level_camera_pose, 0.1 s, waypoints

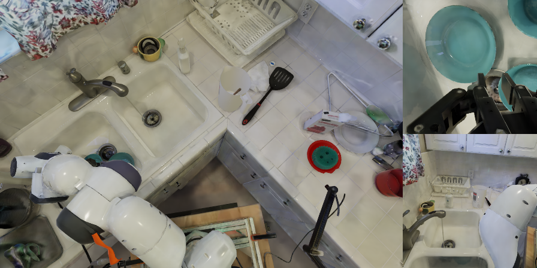R -522 1087 150, 41 90 14, -85 43 -30, 26. Camera 1003, 0 96 28, 100 0 0
R370772288541590514415543470026

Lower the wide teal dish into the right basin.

R371777286540591514415542469026
